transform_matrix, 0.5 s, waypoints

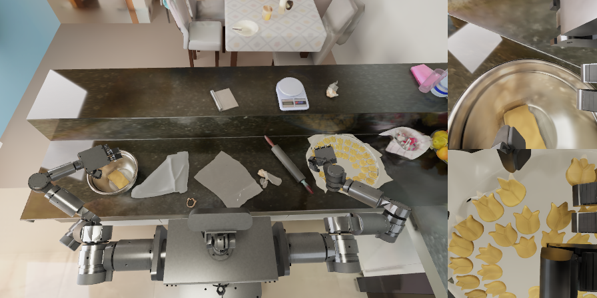R 483 -588 53, -21 -21 -96, -79 61 4, 59, tips -59 -58 142, -74 -125 141, -50 -143 139, -6 -90 63. L 455 558 195, 13 35 -93, 87 -49 -6, 75, tips -58 71 137, -72 152 129, -52 182 130, -11 105 32. Camera -102 6 1257, 50 -3 -86, -4 -100 2
right matrix: -0.575 -0.792 -0.205 0.483 -0.766 0.610 -0.205 -0.588 0.287 0.039 -0.957 0.053; gripper: 0.059; thumb: -0.059 -0.058 0.142; index: -0.074 -0.125 0.141; middle: -0.050 -0.143 0.139; ring: -0.006 -0.090 0.063
left matrix: 0.473 0.872 0.130 0.455 0.802 -0.486 0.347 0.558 0.365 -0.060 -0.929 0.195; gripper: 0.075; thumb: -0.058 0.071 0.137; index: -0.072 0.152 0.129; middle: -0.052 0.182 0.130; ring: -0.011 0.105 0.032

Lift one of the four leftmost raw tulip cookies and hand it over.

right matrix: -0.402 -0.901 -0.163 0.494 -0.867 0.432 -0.247 -0.598 0.293 0.042 -0.955 0.053; gripper: 0.061; index: -0.073 -0.124 0.140
left matrix: 0.477 0.870 0.127 0.454 0.799 -0.489 0.349 0.558 0.366 -0.065 -0.929 0.192; gripper: 0.076; middle: -0.052 0.181 0.130
